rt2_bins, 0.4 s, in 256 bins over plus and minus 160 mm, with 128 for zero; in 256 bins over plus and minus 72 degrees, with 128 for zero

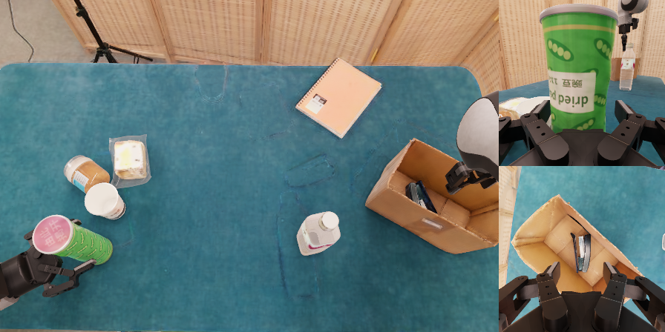R 484 -426 210, -8 -2 -100, -27 96 0, 58. L 324 309 107, 58 -82 -2, -82 -58 1, 84. Camera 232 -39 823, 38 4 -93, 10 -100 0

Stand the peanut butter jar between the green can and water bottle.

0 128 128 128 128 128 128 80 112 153 141 127 133 129 1
